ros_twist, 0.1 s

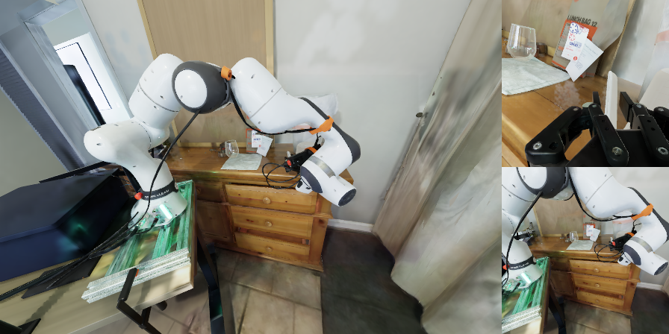R 604 -12 63, 7 100 -2, 97 -6 23, 31. Camera 232 -582 371, 24 86 -46, 94 -32 -10

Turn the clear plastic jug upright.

twist: {linear: {x: 0.000, y: 0.000, z: 0.000}, angular: {x: 0.00, y: 0.00, z: 0.00}}
gripper: {position: 0.031}
